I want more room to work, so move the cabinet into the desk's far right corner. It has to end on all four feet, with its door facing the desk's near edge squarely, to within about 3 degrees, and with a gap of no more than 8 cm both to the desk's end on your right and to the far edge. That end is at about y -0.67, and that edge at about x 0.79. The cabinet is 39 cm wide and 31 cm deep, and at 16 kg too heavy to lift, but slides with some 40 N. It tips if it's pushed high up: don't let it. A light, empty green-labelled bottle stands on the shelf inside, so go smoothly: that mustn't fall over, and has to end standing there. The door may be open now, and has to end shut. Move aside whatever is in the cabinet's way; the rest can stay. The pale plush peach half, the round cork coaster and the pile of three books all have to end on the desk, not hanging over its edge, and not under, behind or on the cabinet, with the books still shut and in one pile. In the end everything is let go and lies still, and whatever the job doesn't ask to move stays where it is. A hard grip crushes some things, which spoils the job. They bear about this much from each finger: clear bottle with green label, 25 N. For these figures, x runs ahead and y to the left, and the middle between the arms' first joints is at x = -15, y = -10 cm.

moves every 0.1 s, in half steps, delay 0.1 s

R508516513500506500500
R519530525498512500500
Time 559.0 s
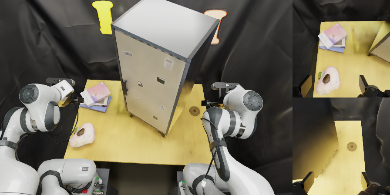C557 R589701371500587549600502496089e569658222 L401702377503588548600500494090e408660226

R538558550498522500500
R554580569496530501500
R570608591494540499494
R579626605490546500494
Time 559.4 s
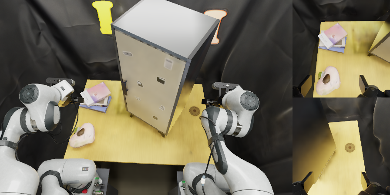C557 R595710378504587549599504485089e567651230 L401702377503588548600500494090e408660226

R586636614487550498491
R589640620487550498500
R588640624487552498494
R585638629488550500500
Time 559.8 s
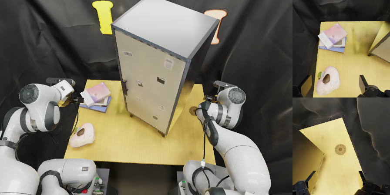C557 R607730392516589543592503460080e566637256 L401702377503588548600500494090e408660226

R579640630490550502495
R573644631493550503500
R564648626493550505494
R556652624495548507500
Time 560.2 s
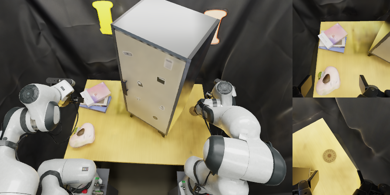C557 R618751406527591532578499437074e574633289 L401702377503588548600500494090e408660226

R547652621492532512494
R542654618489518516500
R537656609485508517495
R536658603485504515500
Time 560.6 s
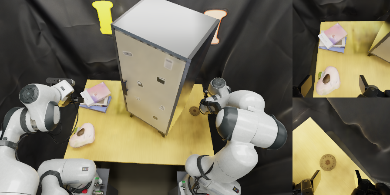C557 R622774421523594524569501427068e592641315 L401702377503588548600500494090e408660226

R530662594484502513495
R523666591482500513500
R514668587482498513495
R510670588482496513500
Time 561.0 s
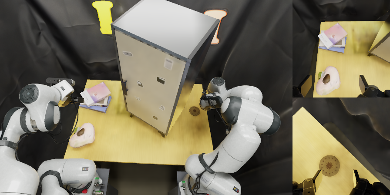C557 R625797431516598516567501426063e604658333 L401702377503588548600500494090e408660226

R506670586483498515495
R504668585483498517500
R502654579485498515500
R502640575486498515500
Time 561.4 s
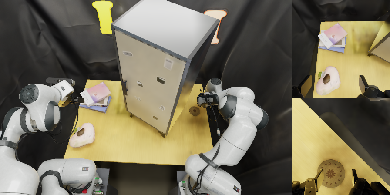C557 R626822440508599507568500426058e611680346 L401702377503588548600500494090e408660226

R502608563488498512500
R500580553492498510500
R499544541495500507500
R497518529
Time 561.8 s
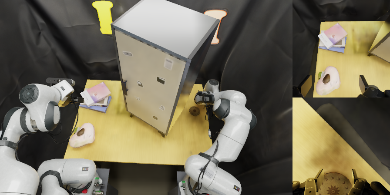C557 R626837446503600503568500426058e612696352 L401702377503588548600500494090e408660226

R495500519
R492492512
R491492508
R493496505
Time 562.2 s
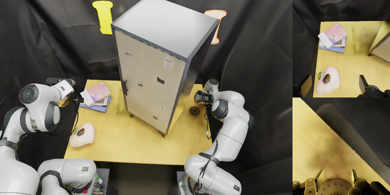C557 R626837448502600502568500426058e612700353 L401702377503588548600500494090e408660226

R494500503
hold
hold
R502504500
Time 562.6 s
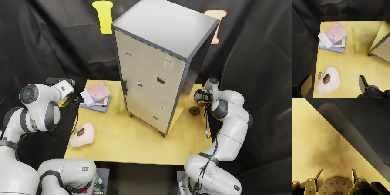C557 R625837449502600502568500427058e611700353 L401702377503588548600500494090e408660226

hold
hold
hold
hold
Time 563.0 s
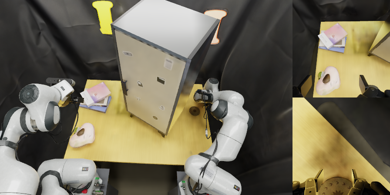C557 R626837449502600502568500427058e611701353 L401702377503588548600500494090e408660226

hold
R500510500
R500520500
R500532500
R498540502
R498546502
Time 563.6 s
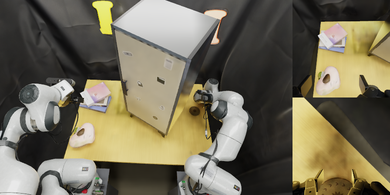C557 R625840448501600501568500426058e611703353 L401702377503588548600500494090e408660226

R498548502
R498540502502498498500
R500532502
R491522496502498498500
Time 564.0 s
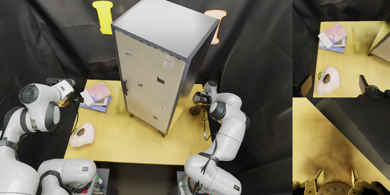C557 R625845448500600500568500427058e611707354 L401702377503588548600500494090e408660226

R500500500500500500500
hold
hold
hold
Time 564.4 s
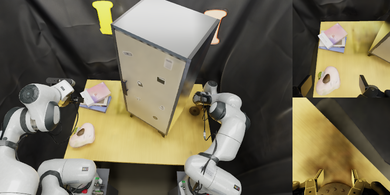C557 R625845448500600500568500427058e611707354 L401702377503588548600500494090e408660226

R499506496
R499514494
R488520488
R478522480
R469522467500496498500
R459522453500494498500
R451518436498490498500
R447518420496488499500
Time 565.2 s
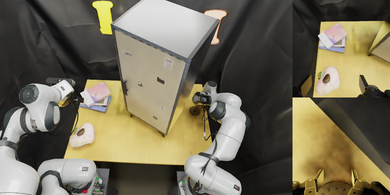C557 R623845447500600501569501428058e611705354 L401702377503588548600500494090e408660226

R447518412496486499500
R453514409496482499500
R458508408496478499500
R462504407495476497500
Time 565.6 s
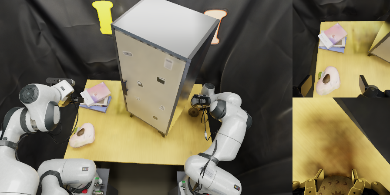C557 R617845441499600501574501433058e610700354 L401702377503588548600500494090e408660226

R466500407495474497500
R471496408497474496500
R473494409498472498500
R472496404500466498500e507444480
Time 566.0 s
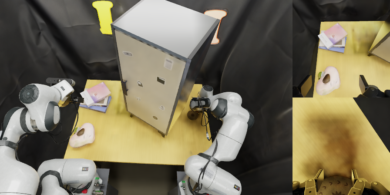C557 R614845436499600500579501439058e610696353 L401702377503588548600500494090e408660226

R467496390500462498500
R469500388498466498500
R471494387498464498500e510440476
R466494374498458498500e509434474
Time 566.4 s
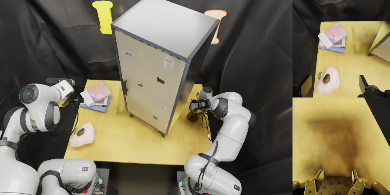C557 R611845432500600501587501451058e610693352 L401702377503588548600500494090e408660226

R468498370496464499500
R475492378496466499500e507440474
R473494367498462498500e507438472
R473492365496466501500
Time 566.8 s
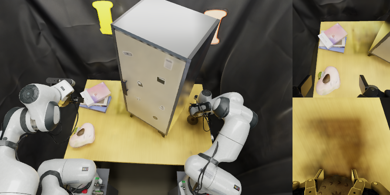C557 R609845426500600501591501460058e611690351 L401702377503588548600500494090e408660226

R478496358498464498500e507438472
R473498356498466498500e507440472
R477496354494476501500
R482500373492484501500
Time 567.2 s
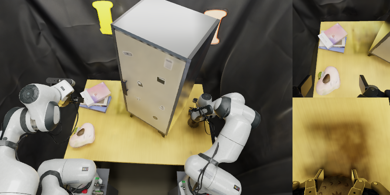C557 R608845416500600502596500472058e611687349 L401702377503588548600500494090e408660226

R485502387494484501500e497462484
R482502373494482501500
R485504375494484499500
R483508367494482499500e490464490
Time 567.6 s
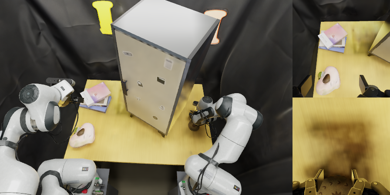C557 R608845413500600502597500475058e612684348 L401702377503588548600500494090e408660226

R479506355494482499500
R478504358494482499500e489458486
R474504358494484501500e489460486
R476508358490488502500
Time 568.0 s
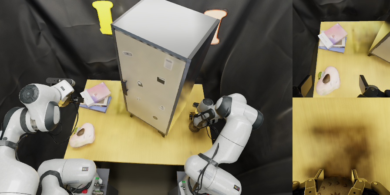C557 R608845406500600504598500482058e611683348 L401702377503588548600500494090e408660226

R477510378490492500500
R476504382492488499500e483472495
R473498375492486501500
R472472383494484501500e484444479
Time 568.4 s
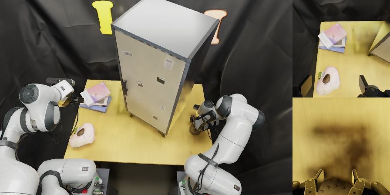C557 R610845406501600504598500482058e611681347 L401702377503588548600500494090e408660226

R468446394496486503500
R477408419496492501500
R488374457
R496350466506496499500
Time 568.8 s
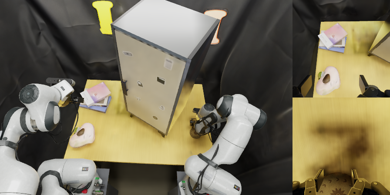C557 R607840397500600502599501487058e610674343 L401702377503588548600500494090e408660226

R498340458506498499500
R498346443508498499500
R494358434508498499500
R490398437
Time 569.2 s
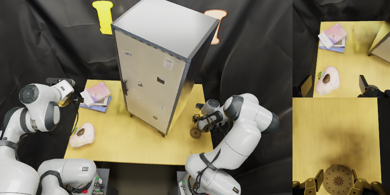C557 R609821397500600508599501488058e610662333 L401702377503588548600500494090e408660226

R485438444
R483470454
R481490465
R500500500
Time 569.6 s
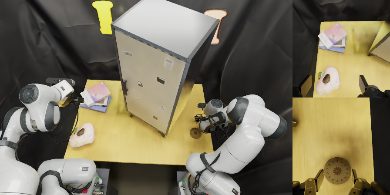C557 R609815393501600509599500488058e609655327 L401702377503588548600500494090e408660226

R500500500
hold
R493502493
R490504488
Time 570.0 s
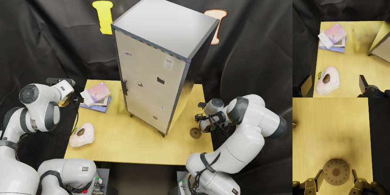C557 R611814395502600509599500488058e609655327 L401702377503588548600500494090e408660226

R490502488
R490502488
R492500489
R492498491
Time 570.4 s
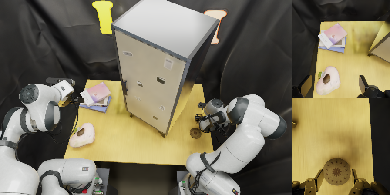C557 R610815394501600509599500488058e609655328 L401702377503588548600500494090e408660226

R495496493
R497496494
R499496496
R502494498
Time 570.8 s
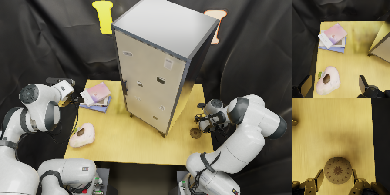C557 R609815393500600508599501488058e609655327 L401702377503588548600500494090e408660226

R502494500
R502494502
R500494502
R500494502
R500494502
R502494502
R502494502
R500496500
hold
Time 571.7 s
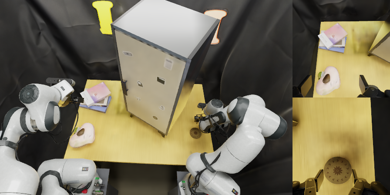C557 R609815394501600508599500488058e609655327 L401702377503588548600500494090e408660226

hold
hold
hold
hold
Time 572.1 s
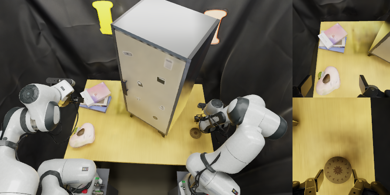C557 R609815393500600509599501488058e609654327 L401702377503588548600500494090e408660226

hold
R504496501500500498500e494496501
R509484502501500494500e485488495
R517466505500498488500e469474487
R528440507501498482500e449458477
R538414507499498474500e428440463
R543386504498500468500e410426444
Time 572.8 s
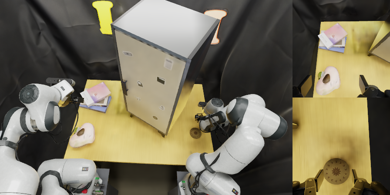C557 R612809396505599511599496490058e604650324 L401702377503588548600500494090e408660226

R543358504499502464500e394418422
R537334503503504463500e384414400
R531312500507506462500e379418376
R519298492511508463500e383426353
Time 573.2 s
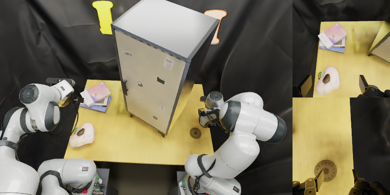C557 R618788399522597513597480490058e591640313 L401702377503588548600500494090e408660226

R505286485516510465500e391438329
R491282473521514470500e403454308
R479284461524516477500e420474291
R468290449527516483500e441496279
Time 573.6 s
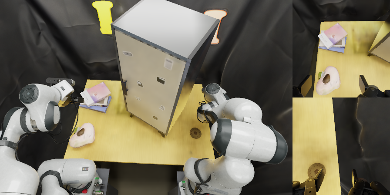C557 R617757398537591521593466484058e577633289 L401702377503588548600500494090e408660226

R458302439529514491500e463518271
R448318428530512498500e490542270
R440338420531510504500e513564274
R435360414530508511500e537584284
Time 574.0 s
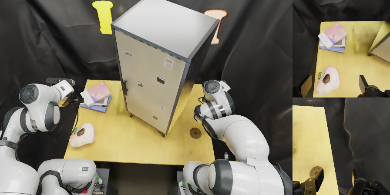C557 R610729390541585532590465475058e572636258 L401702377503588548600500494090e408660226

R433382413530506517500e558602300
R431402413528504521500e575614321
R434422417525500526500e587624343
R436438420524498528500e593630367
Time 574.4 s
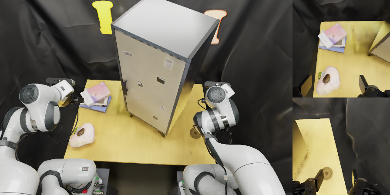C557 R599714379534584543593477471058e579649232 L401702377503588548600500494090e408660226

R440452428520496529500e596630391
R446462437517494527500e592624414
R451470446515494524500e586614435
R459474455512496520500e575598454
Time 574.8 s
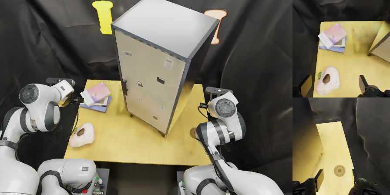C557 R590709369521584551596491475058e590665217 L401702377503588548600500494090e408660226

R471478465509498517500e561578468
R483482477506500513500e545554481
R495482487504502509500e529532493
R503484493501504506500
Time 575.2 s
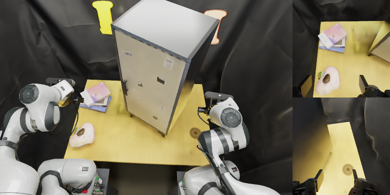C557 R585708365513583554598499478058e596675212 L401702377503588548600500494090e408660226

R507484497501506504500
R508484499500506502500
R510484498500506502500
R508482499
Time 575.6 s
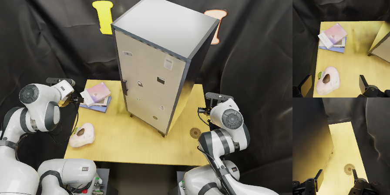C557 R585708364513583554597500477058e597676212 L401702377503588548600500494090e408660226

R508482499
R506486501
R504492501
R504498501
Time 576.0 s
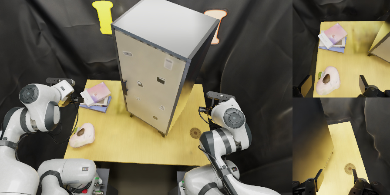C557 R585706364512583554597501476058e598677212 L401702377503588548600500494090e408660226

R504500501
R506500501
R506500501
R504500501
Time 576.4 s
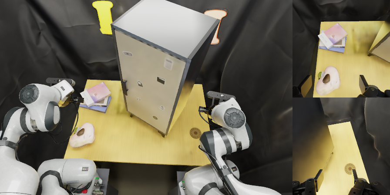C557 R585706364513583554597501476058e599677212 L401702377503588548600500494090e408660226

hold
hold
hold
hold
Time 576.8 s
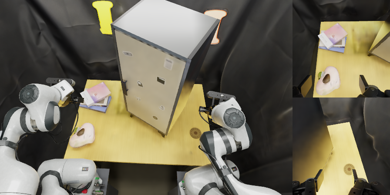C557 R586706364513583554597500476058e599677212 L401702377503588548600500494090e407658227

L508504521498508500500
L514508544498514500500
L530514586494528503500
L543520622492540501500
L558526660488552502492
L565532687484560503492
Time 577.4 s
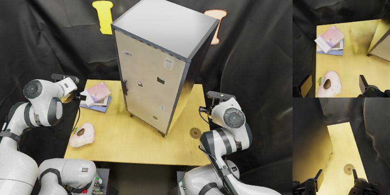C557 R586706364513583554597500476058e599677212 L405705388508588547598503479090e403650239

Re515502503 L571536705482564503489
Re515502505 L570540713483566505500
R477500496502500500500 L573544708483568507493
R455496490504502499500 L578546699485570509500
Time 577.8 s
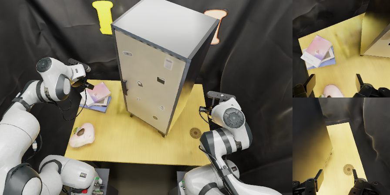C557 R586706364514583554597500475058e600677213 L416710414520591536585501448078e399635270

R425492481506506497500 L581548670489570504493
R403488473509508496500 L582548645490570500500
R384488469509510496500 L580546615498570490495
R376490466510510498500 L576544594503568481500
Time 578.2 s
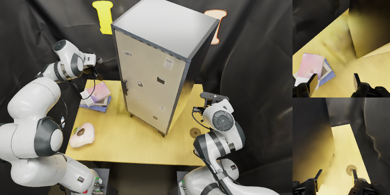C557 R574704363518580558596499472058e602677214 L428719435531592523562498421071e407633301

R375494472510510498500e496474513 L576546569505568475500
R374500481508510499500e486454521 L577548551507566470500
R371506494506508499504 L578552536507566470500
R367514508502508500500 L580556528508566468500
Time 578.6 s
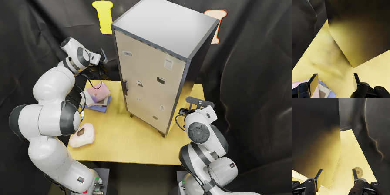C557 R558701359522573564594501466058e602675215 L440728442550586511531494405070e414638319

R365516527500508498500 L585558521508566468495
R361520542498510498500 L587560518508566466495
R362528556496510499500 L585556517508562468494
R364534566495510497500 L579554518508560468500
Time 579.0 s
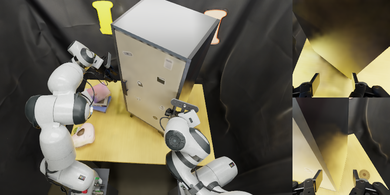C557 R541701360526568568593502462062e596665219 L453738442564577494497495400065e418646332

R373536570494510499500 L564540517507550474500
R381538571494510499500 L552526515506540477500
R407534566492508499500 L541510511503524485500
R430530560492506499500 L536500506502514489500
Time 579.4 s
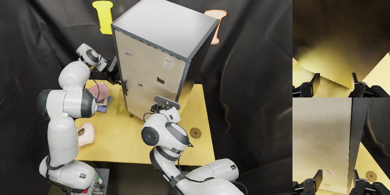C557 R526703367531566568591501458062e582653227 L462745443569570481476498403063e419653342

R457526555492502501500 L532492498502506491500
R477522549494500501500 L533488492503504493500
R490520547494500501500 L532490488503502493500
R498518543 L532490486
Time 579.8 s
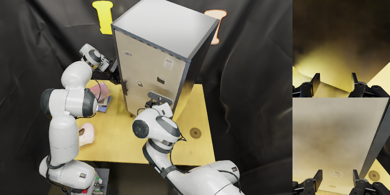C557 R523704372532566567590501456062e575648232 L465745442569569479473499404063e420655344

R495518538494498501500 L524490487
R492518532494498501500 L516492489
R489520527492498501500 L511492492
R486520525492498501500 L509492492
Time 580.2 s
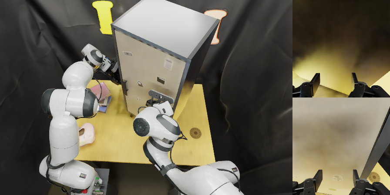C557 R524704374533566568589501455062e574647233 L468745442569569479472499404063e420655344

R486520525492498501500 L509490492
R486522525492498501500 L509492492
R488522523492498501500 L506492491
R491518518494498499500 L502494491
